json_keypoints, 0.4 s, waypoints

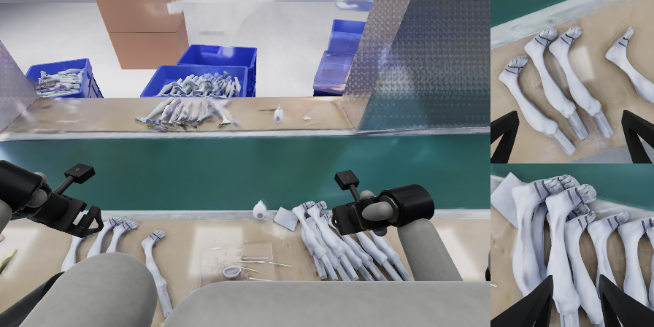R 401 -192 128, 42 9 -91, 24 -97 1, 40. L 365 450 179, 25 -7 -96, -30 -95 -1, 89. Base. Camera 64 61 693, 69 0 -72, 0 -100 0
{"right": {"points": [351.1, -202.9, 236.4, 393.8, -163.1, 127.5, 408.0, -221.1, 128.2]}, "left": {"points": [335.0, 458.5, 295.1, 348.7, 397.5, 179.0, 381.7, 501.8, 179.6]}, "base": [0.0, 0.0, 0.000]}

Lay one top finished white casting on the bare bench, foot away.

{"right": {"points": [357.3, -178.5, 198.2, 398.6, -136.9, 89.3, 412.9, -194.7, 89.0]}, "left": {"points": [334.7, 458.3, 294.8, 348.5, 397.5, 178.6, 381.5, 501.8, 179.4]}, "base": [0.8, 0.0, 0.000]}
